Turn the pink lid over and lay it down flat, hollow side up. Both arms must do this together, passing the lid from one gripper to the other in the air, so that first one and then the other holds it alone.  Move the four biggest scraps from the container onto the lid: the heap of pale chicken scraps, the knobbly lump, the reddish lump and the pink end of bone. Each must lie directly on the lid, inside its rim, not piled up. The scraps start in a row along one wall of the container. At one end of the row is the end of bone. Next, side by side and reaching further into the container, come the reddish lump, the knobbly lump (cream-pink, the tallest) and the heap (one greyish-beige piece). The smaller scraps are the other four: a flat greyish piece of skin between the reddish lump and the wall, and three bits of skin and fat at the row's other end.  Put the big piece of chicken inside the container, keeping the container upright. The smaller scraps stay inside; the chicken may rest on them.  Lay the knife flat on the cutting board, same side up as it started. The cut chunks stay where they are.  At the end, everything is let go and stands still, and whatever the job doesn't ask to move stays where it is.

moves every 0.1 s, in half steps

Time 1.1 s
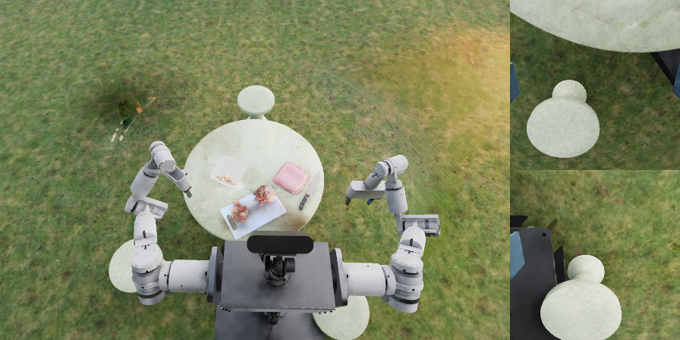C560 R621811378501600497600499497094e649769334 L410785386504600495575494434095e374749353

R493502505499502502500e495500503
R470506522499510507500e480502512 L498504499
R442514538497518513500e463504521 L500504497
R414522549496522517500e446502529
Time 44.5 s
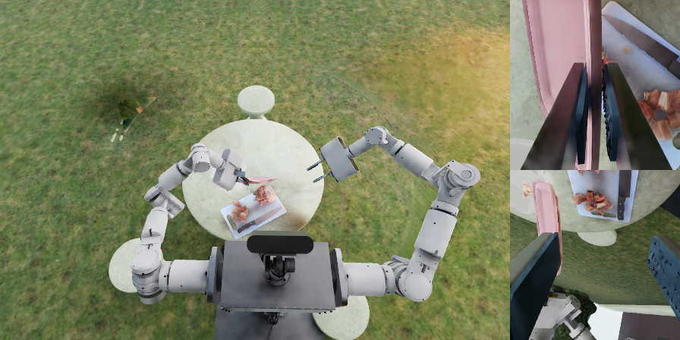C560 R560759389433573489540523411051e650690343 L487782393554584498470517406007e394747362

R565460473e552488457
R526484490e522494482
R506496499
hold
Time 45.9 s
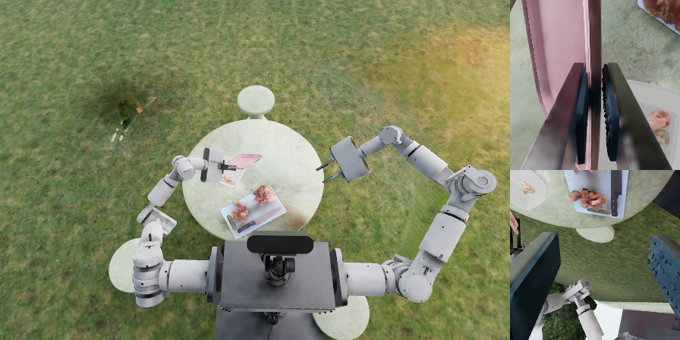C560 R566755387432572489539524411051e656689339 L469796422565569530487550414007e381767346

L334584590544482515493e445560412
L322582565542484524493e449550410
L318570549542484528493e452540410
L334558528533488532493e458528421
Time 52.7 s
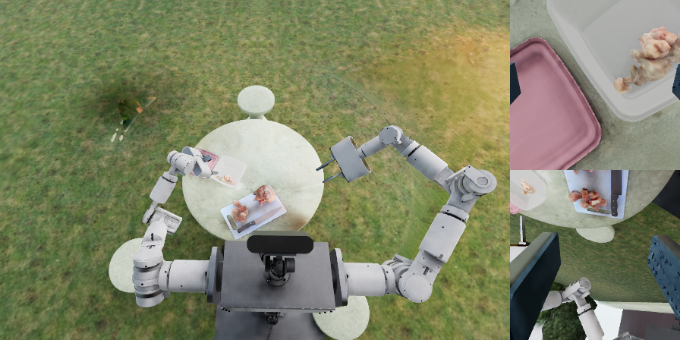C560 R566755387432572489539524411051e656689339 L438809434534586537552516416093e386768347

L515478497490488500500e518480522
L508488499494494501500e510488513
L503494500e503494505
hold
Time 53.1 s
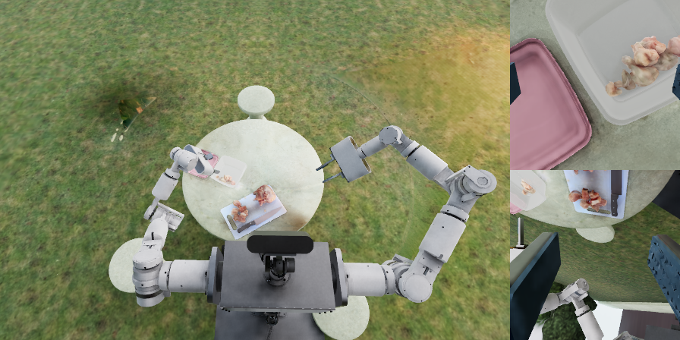C560 R566755387432572489539524411051e656689339 L439806433532588535555513418093e388766350

hold
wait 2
L504504501497496500500e506498502
L516518500488486498500e521496509
L530534498480476499500e539494518
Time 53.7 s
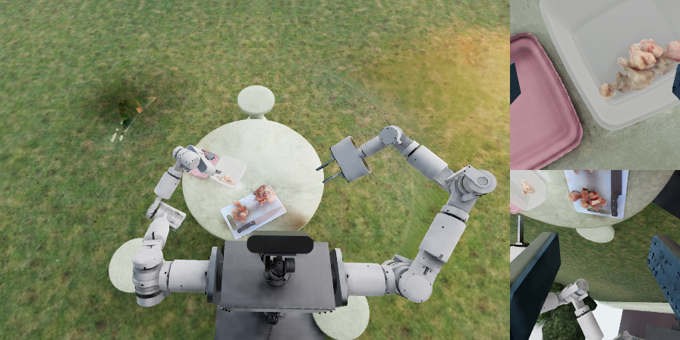C560 R566755387432572489539524411051e656689339 L442809433530590532562507422093e392765352

L539544496476468501500e555488524
L545546492475460506500e564484526
L544542489477458510500e570480525
L540532491481462511500e569478522
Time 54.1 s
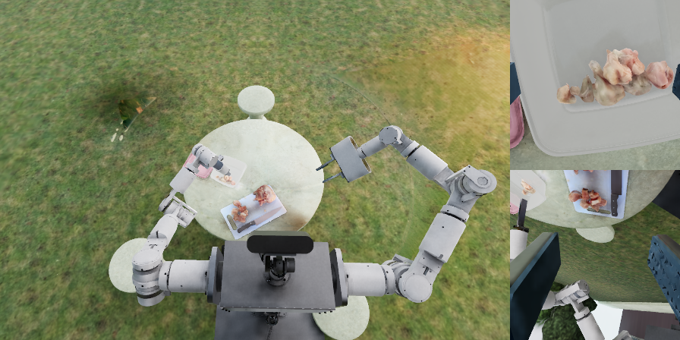C560 R566755387432572489539524411051e656689339 L450819432517596522583498444093e404762357

L530526491484464510500e562478519
L525518492490472510500e548480513
L514508496495484506500e528488507
L504502498e512496502
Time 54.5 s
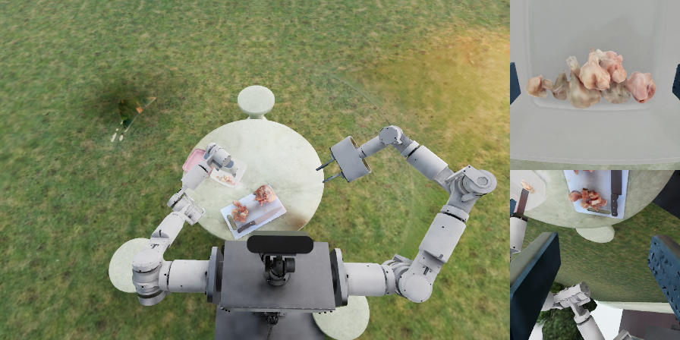C560 R566755387432572489539524411051e656689339 L455822430508598518591499460093e414758359

hold
hold
hold
hold
L500508497500500500482
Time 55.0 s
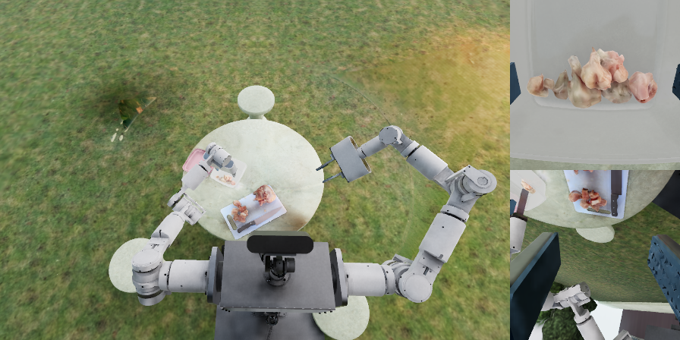C560 R566755387432572489539524411051e656689339 L454822430508598518592500460089e414758359

L498518496499500502482
L498522496499500502472
L497522498500500500479
L495522496497498500471
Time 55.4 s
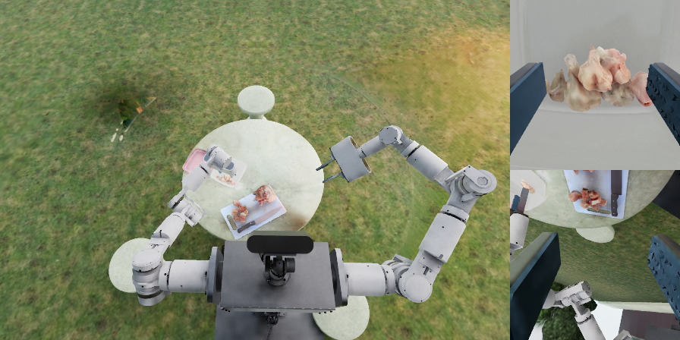C560 R566755387432572489539524411051e656689339 L454827430508598517592500461056e414760359

L495522496497498500479
L497520498500500500483
L500520497500500500491
L498514499500500500495
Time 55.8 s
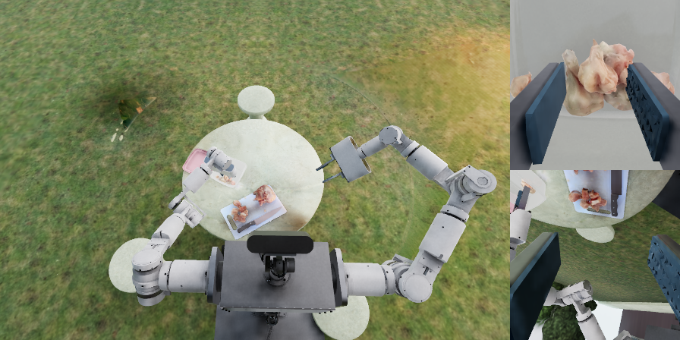C560 R566755387432572489539524411051e656689339 L454830429508598516592499461036e414761358

L500512500
L500514500
L500510500
L500508500
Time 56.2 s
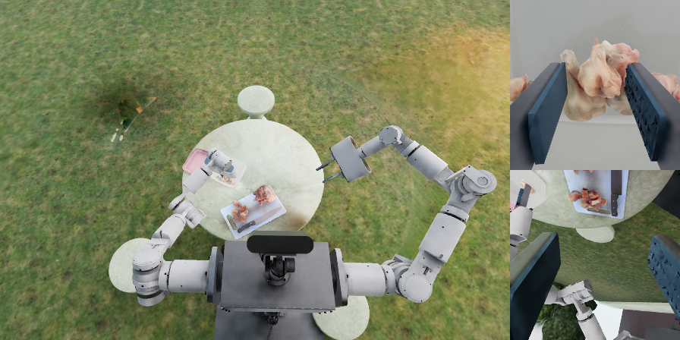C560 R566755387432572489539524411051e656689339 L454833429508598517592499461035e414762357

L500510500
L500508500
L500504500500500500465
L500500500500500500465
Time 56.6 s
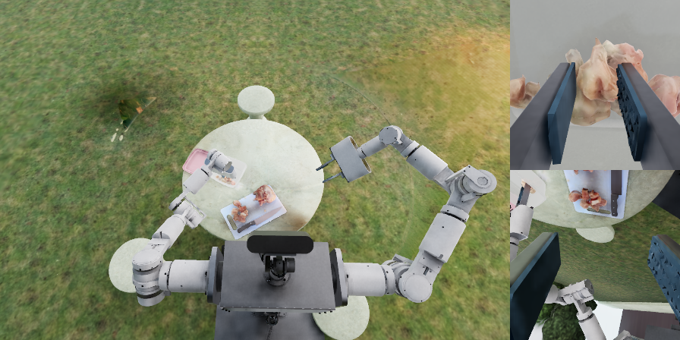C560 R566755387432572489539524411051e656689339 L453834429507598517592500461019e414762357

L500500500500500500477
L500500500500500500487
L500500500500500500487
L500500500500500500487
L500488500
L500478500
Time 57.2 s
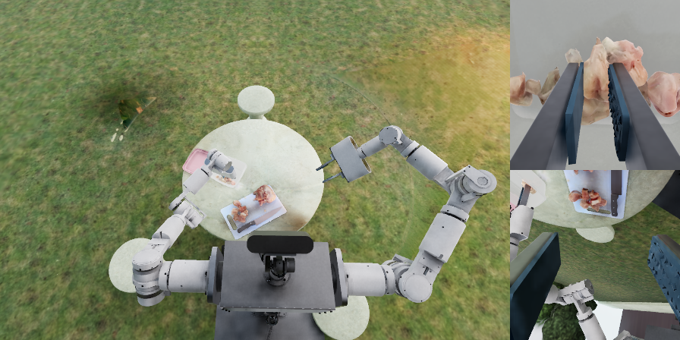C560 R566755387432572489539524411051e656689339 L453834429507598516592500461013e414762357

L500474500
L500476500
L502486501
Le493490505
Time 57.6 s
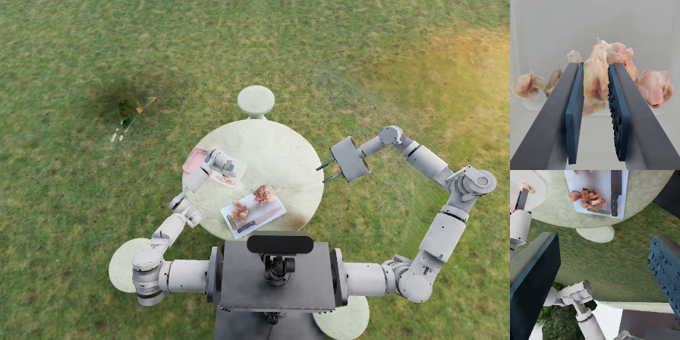C560 R566755387432572489539524411051e656689339 L454830429507598516592500460013e414761358

Le493492505
hold
hold
hold
L473464530507494498490e485488506
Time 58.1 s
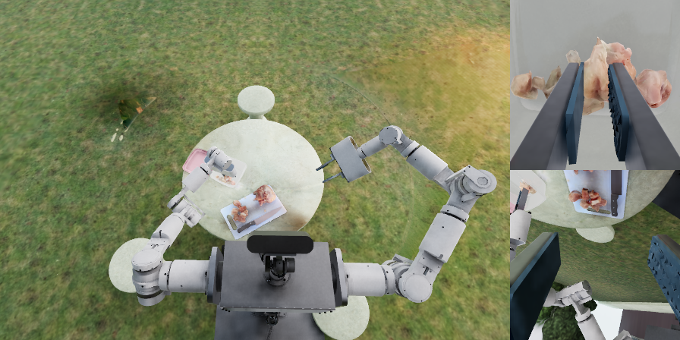C560 R566755387432572489539524411051e656689339 L453828430508598517592499461013e412759359

L425396584522482495490e454468512
L413380592525480494490e449462513
L453436547512490497490e472480506
L491488508
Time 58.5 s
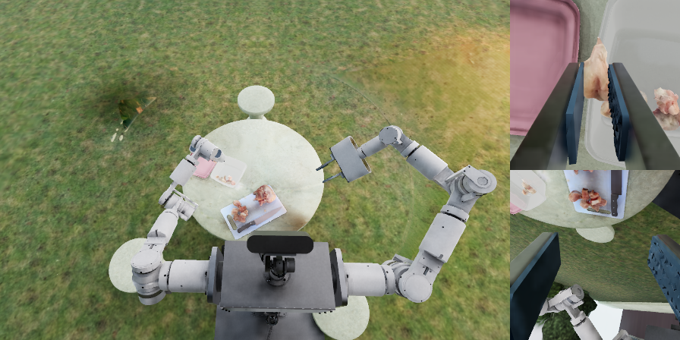C560 R566755387432572489539524411051e656689339 L440811444508595530596501471013e405754361

hold
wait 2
L493510509503498500490e495508496
L471536530510494498490e486522489
L447562550515488497490e478534480
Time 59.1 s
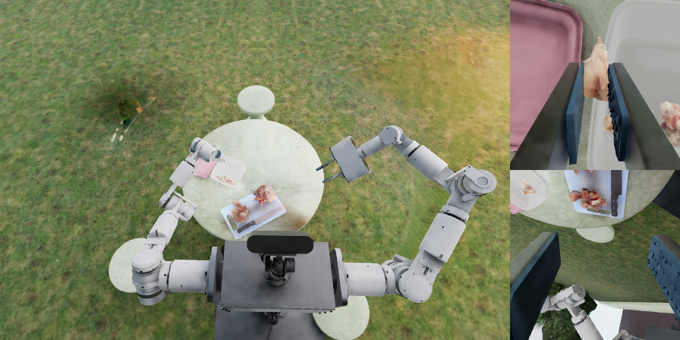C560 R566755387432572489539524411051e656689339 L438816448509593535596501474013e404757359

L426576554517486498490e475538477
L434568544516490500490e479534478
L450548527510494503490e484522485
L480518509e494508495
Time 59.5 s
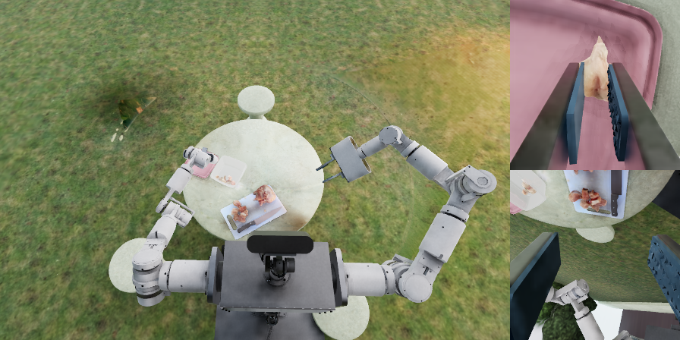C560 R566755387432572489539524411051e656689339 L426829455506590543598503480013e400763356

L496504499
hold
hold
hold
L497508500
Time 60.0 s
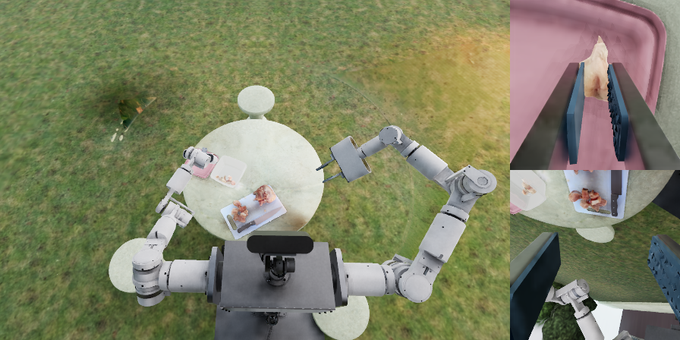C560 R566755387432572489539524411051e656689339 L426829455506590544598503480013e400763355

L493516499
L493516499
L494516498500498500490
L497514498
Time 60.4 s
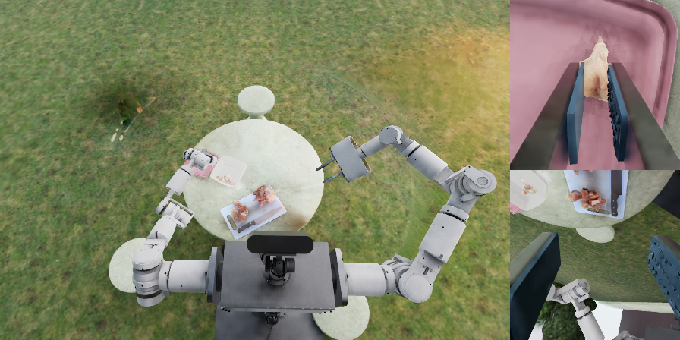C560 R566755387432572489539524411051e656689339 L425831455506590544598504480013e400764355

L498514499
L500508500500500500517
L500502500500500500517
L500500500500500500511
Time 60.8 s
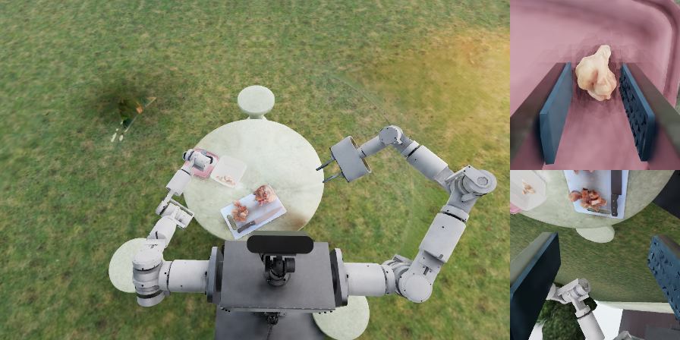C560 R566755387432572489539524411051e656689339 L424833455505590544598504481028e400765354

hold
hold
hold
L500490500
L500480500
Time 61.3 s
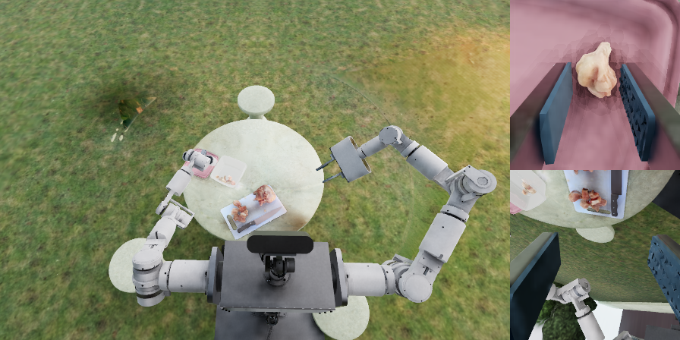C560 R566755387432572489539524411051e656689339 L424832455505590544598504481028e400765354

L500478500
L500476500
L500474500500500500506
L500474500500500500506
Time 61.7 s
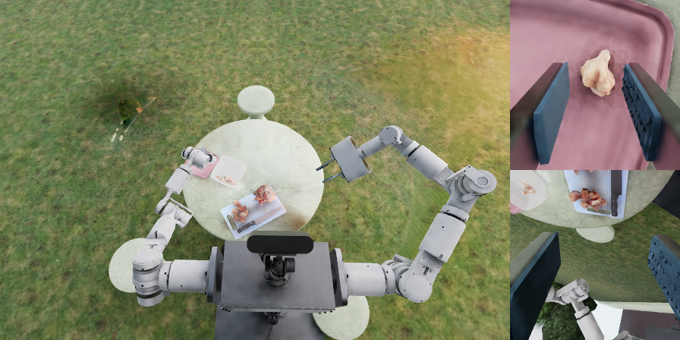C560 R566755387432572489539524411051e656689339 L424827455505590544598504481033e399763355

L500486500
L500496500
hold
hold
L526488487495498496500e511492506
